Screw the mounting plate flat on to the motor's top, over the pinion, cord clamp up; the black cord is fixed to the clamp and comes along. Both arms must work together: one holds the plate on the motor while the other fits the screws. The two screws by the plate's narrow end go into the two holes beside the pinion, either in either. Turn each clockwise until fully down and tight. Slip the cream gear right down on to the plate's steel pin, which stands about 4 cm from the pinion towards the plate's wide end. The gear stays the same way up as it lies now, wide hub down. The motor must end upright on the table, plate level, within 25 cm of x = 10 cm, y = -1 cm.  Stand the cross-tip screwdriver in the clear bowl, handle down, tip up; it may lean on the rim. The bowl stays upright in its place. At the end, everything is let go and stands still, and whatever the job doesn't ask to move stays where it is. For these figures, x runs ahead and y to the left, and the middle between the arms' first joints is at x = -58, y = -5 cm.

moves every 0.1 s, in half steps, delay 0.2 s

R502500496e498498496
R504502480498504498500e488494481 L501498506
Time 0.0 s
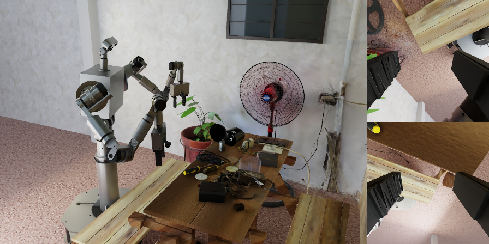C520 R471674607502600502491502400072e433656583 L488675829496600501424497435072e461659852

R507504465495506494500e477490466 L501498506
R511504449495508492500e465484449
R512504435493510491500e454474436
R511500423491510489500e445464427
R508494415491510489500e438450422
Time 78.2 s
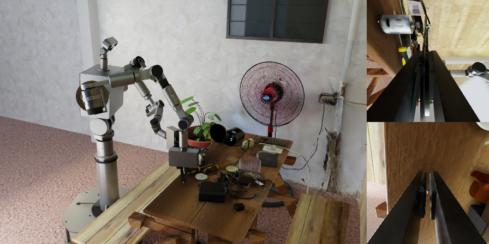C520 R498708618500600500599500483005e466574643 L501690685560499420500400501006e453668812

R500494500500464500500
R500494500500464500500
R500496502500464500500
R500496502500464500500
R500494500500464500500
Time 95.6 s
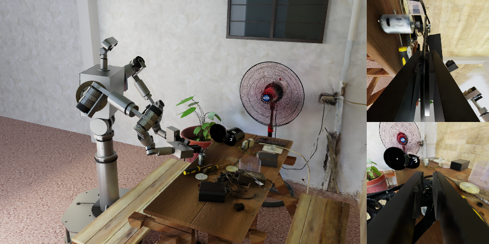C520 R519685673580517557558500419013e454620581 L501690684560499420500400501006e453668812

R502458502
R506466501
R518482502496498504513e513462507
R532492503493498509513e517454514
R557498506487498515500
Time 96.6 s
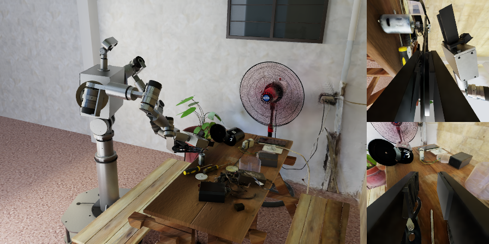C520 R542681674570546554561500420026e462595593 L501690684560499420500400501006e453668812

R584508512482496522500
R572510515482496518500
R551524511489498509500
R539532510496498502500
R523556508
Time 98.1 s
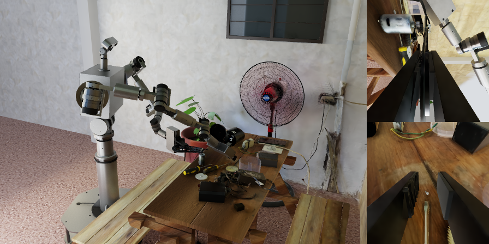C520 R568706680558566548563500423026e470611630 L501690684560499420500400501006e453668812

hold
R500502502500500500495
R500504500500500500495
R500506500500500500495
R500506500
R500506500
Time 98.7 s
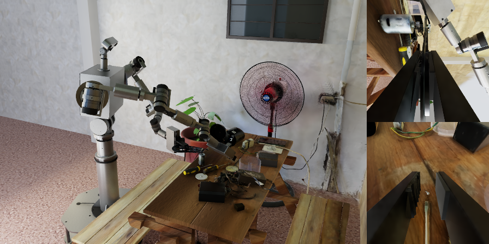C520 R568706680558566548563500423020e470611631 L501690684560499420500400501006e453668812

R500504500
R500504500
R500506502
R500506502
R500506500
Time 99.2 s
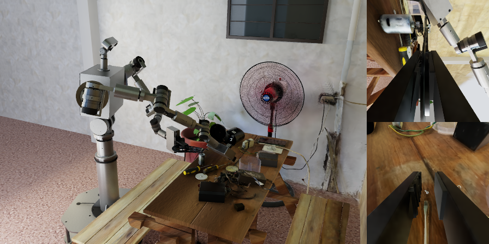C520 R569707680558566548563500423018e470613631 L501690684560499420500400501006e453668812

R500504500
R498504500
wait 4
R500502500
R502504500
R500504500
R498506500
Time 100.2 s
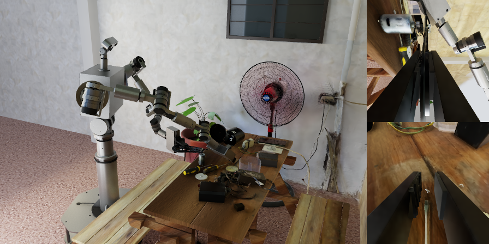C520 R568709680558566548563500423018e469615631 L501690684560499420500400501006e453668812

R500506500
R500506500
R500504500
R500504500
R500506500
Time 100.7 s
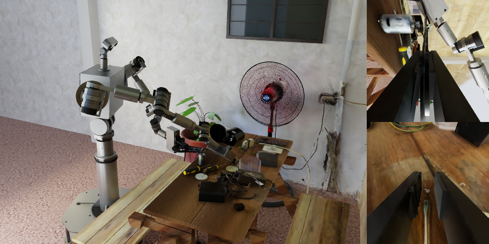C520 R568710680558566548563500423018e469616632 L501690684560499420500400501006e453668812

R500506500
R500506500
R500506500
R500506500
R500504500
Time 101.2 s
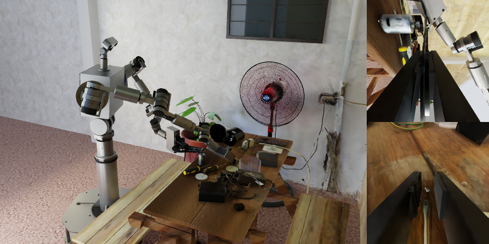C520 R569711680558566548563500423018e469618633 L501690684560499420500400501006e453668812

R500504500
R498504500
R500500500
hold
hold
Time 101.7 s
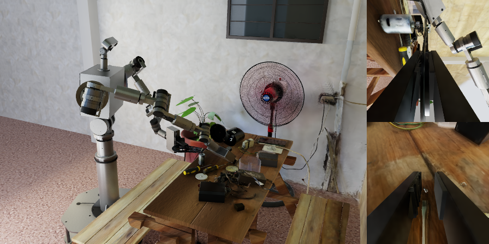C520 R569711680559566548563500422018e468619633 L501690684560499420500400501006e453668812

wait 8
R498502500500500500495
R498502500500500500495
R500500500500500500495
R500500500500500500495
R498500500500500500495
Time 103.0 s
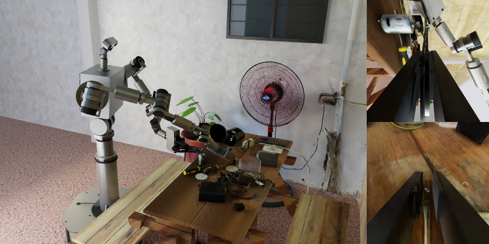C520 R569711680558566548563500422011e469618633 L501690684560499420500400501006e453668812

R500500498500500500495
R500500500500500500495
R500500500500500500495
R500500500500500500495
R500500500500500500508
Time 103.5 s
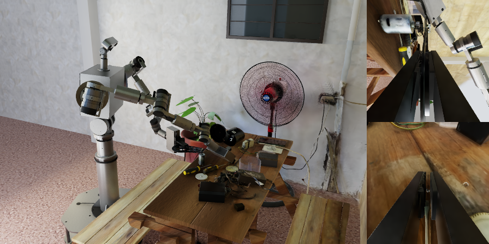C520 R569711681558566548563500422006e469618633 L501690684560499420500400501006e453668812

hold
hold
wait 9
R500494500
R500490500
R500488502
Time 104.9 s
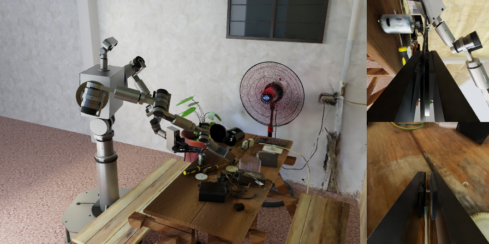C520 R568711681558566548563500423006e469618633 L501690684560499420500400501006e453668812

R502486500
R500492500
hold
hold
hold
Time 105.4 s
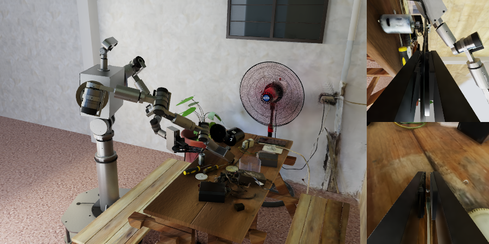C520 R567711680557566548564500423006e469615631 L501690684560499420500400501006e453668812

hold
R500488498
R498478496
R493456495
R489438491
R489434491
R493430491
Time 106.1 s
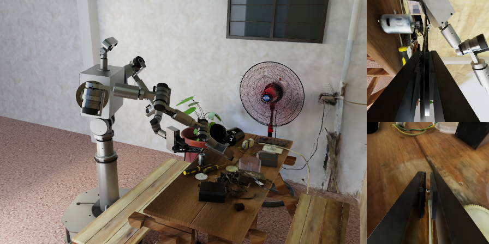C520 R566705679557567548564500423006e470607628 L501690684560499420500400501006e453668812

R488444483
R486456477
R478470460
R473480448
R467488433
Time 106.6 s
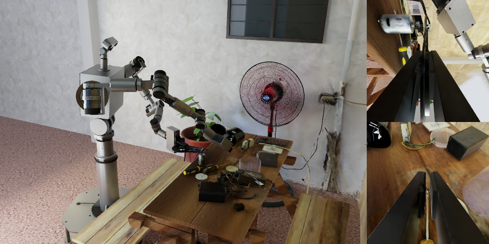C520 R562690674557566548563501423006e470591619 L501690684560499420500400501006e453668812

R460498423
R460498421
R460498420
R460500420
R460500420
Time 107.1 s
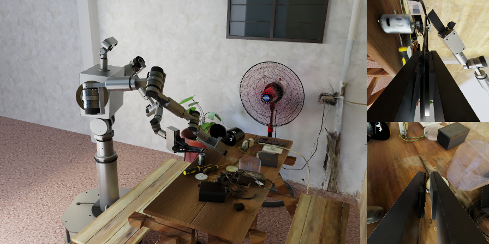C520 R552687656558566548564500423006e464585599 L501690684560499420500400501006e453668812

R458500424
R455502426
R447504433
R444506441500504500500e457494446
R437510450500512500500e455492452
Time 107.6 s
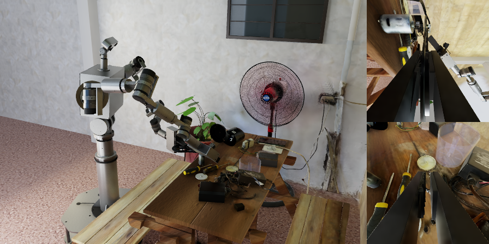C520 R540688635558566548564500423006e453584579 L501690684560499420500400501006e453668812

R431512456500518500500
R422514467500516500500
R419516474500516500500
R417518478500518502500e439528448
R416518480500518502500e439532452
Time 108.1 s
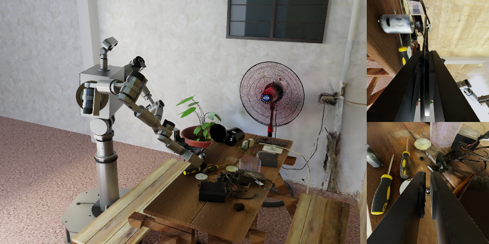C520 R519691623565566539552500415006e440584565 L501690684560499420500400501006e453668812

R423522477502518502500
R434520484500514500500
R446530487498510502500
R463532494500506502500
R480540498
